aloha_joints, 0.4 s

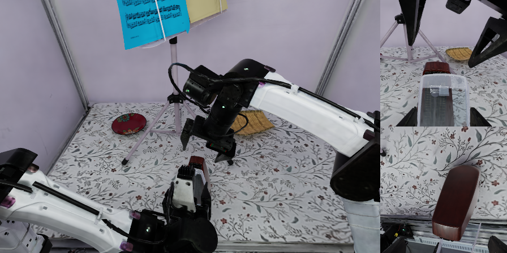R joints 58 120 132 -83 -5 70, 224 -3 224, 9 31 -95, -18 -93 -32, 85. L joints -92 101 56 9 -76 -40, 151 13 181, 97 -23 -13, -22 -97 8, 55. Camera -177 10 653, 76 3 -65, 3 -100 -1
[-1.602, 1.762, 0.983, 0.162, -1.329, -0.692, 0.60, 1.019, 2.090, 2.298, -1.457, -0.093, 1.228, 0.93]

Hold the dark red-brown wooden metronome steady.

[-1.570, 1.785, 0.943, 0.242, -1.336, -0.611, 0.57, 1.033, 2.116, 2.325, -1.486, 0.000, 1.243, 0.94]
